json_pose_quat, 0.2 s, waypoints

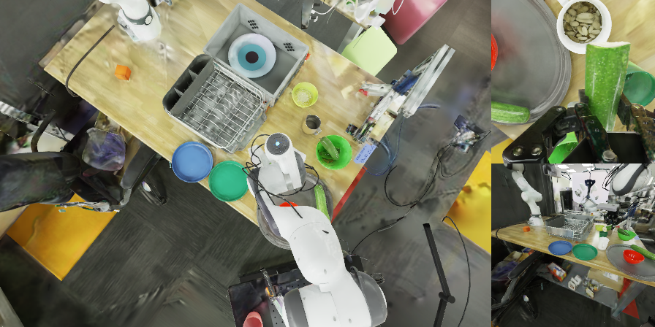R 641 -27 158, -1 -13 -99, 100 8 -2, 36. Camera 475 161 1328, 16 -4 -99, -23 -97 0
{"arm": {"position": [0.641, -0.027, 0.158], "rotation": [0.042, 0.674, 0.735, -0.053], "gripper": 0.036}}

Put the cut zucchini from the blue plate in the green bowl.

{"arm": {"position": [0.633, -0.107, 0.169], "rotation": [0.060, 0.712, 0.697, -0.057], "gripper": 0.000}}
